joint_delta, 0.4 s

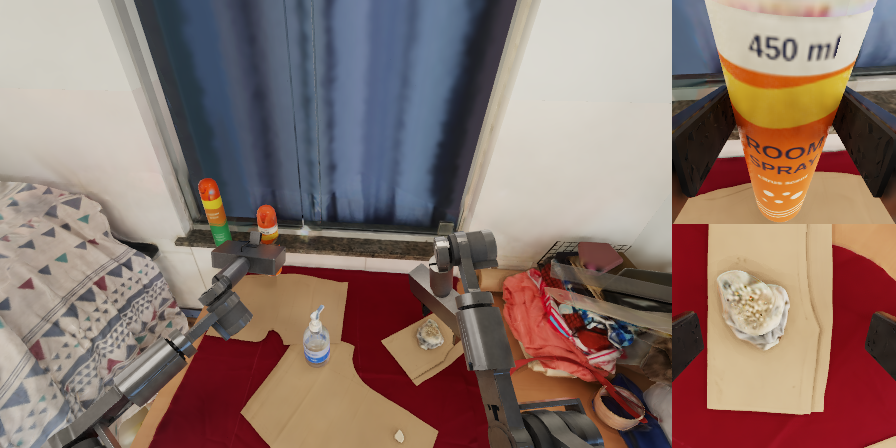R joints 138 -102 -89 -68 -24 108 56, 554 -269 114, 15 -22 -96, -84 -54 -1, 94. L joints -111 -93 129 -81 35 41 -49, 776 203 220, 93 -16 -33, -17 -99 0, 54. Torso joints 400. Base. Camera 55 -2 829, 79 0 -61, 0 -100 -1

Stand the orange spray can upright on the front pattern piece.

L559480501522552439488489 B500500500
